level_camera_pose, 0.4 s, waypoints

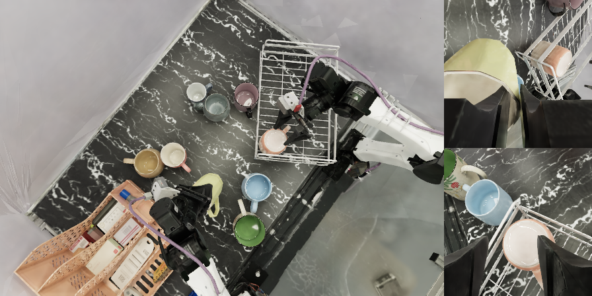R 174 843 157, -76 43 -48, -41 25 87, 55. L -48 843 -1, 11 71 70, 41 -67 62, 7. Camera 1057, 0 99 13, 100 0 0
R543711289424543452459525587055 L488711250511571570541433562007

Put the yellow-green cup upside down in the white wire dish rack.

R536703286414521453467548581060 L490689258523537590525408531000
